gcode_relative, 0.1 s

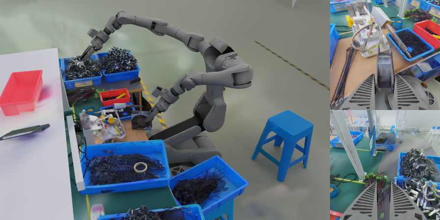R 778 -483 260, 76 13 -64, 17 -99 0, 34. L 495 115 90, 58 -29 -76, -45 -90 0, 51. Camera 886 1480 1111, -28 -77 -56, -94 34 0

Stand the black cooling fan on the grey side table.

T1 G91 G1 X0.0 Y0.0 Z0.0 A0.0 B0.0 C0.0 S33.5
T2 G91 G1 X-1.1 Y0.4 Z0.8 A0.0 B0.0 C0.0 S10.1
